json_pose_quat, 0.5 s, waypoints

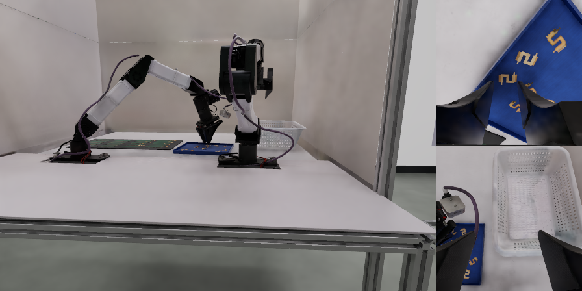R 233 -332 236, 90 -7 -43, -8 -100 0, 94. L 285 -129 31, 22 -32 -92, -82 -57 0, 38. Camera -890 -273 226, 98 8 -18, 8 -100 0
{"right": {"position": [0.233, -0.332, 0.236], "rotation": [0.019, 0.845, -0.033, 0.533], "gripper": 0.094}, "left": {"position": [0.285, -0.129, 0.031], "rotation": [0.090, 0.868, -0.455, 0.175], "gripper": 0.038}}

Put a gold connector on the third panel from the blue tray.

{"right": {"rotation": [0.020, 0.845, -0.033, 0.534]}, "left": {"position": [0.284, -0.135, 0.040], "rotation": [0.095, 0.858, -0.469, 0.183]}}
